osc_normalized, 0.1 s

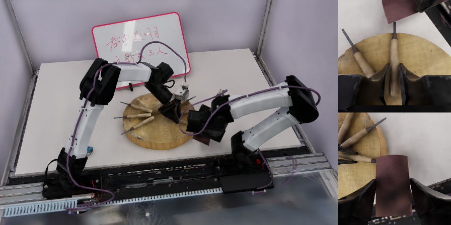R 137 -189 89, 77 -9 -63, -37 -87 -33, 66. L 232 -105 64, -45 -64 -62, -82 57 1, 15. Camera -739 62 1041, 72 -10 -69, -13 -99 0

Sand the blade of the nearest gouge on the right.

[0.007, -0.003, -0.004, 0.000, -0.011, 0.003, -0.09, 0.000, 0.000, 0.000, 0.000, 0.000, 0.000, 1.00]
